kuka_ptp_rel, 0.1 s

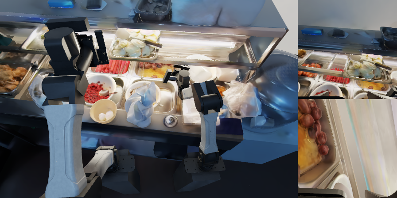R joints 8 126 66 53 5 -72, 588 -190 59, 99 7 -12, 14 -29 95, 72. L joints -1 56 86 -42 1 -1, 286 225 472, 98 0 -21, 0 -100 2, 74. Camera -164 47 842, 55 -1 -83, -4 -100 -2

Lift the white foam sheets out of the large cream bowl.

R: PTP_REL {A1 -0.11, A2 0.25, A3 0.61, A4 -0.40, A5 -0.09, A6 -0.01}
R: GRIP(73.3)
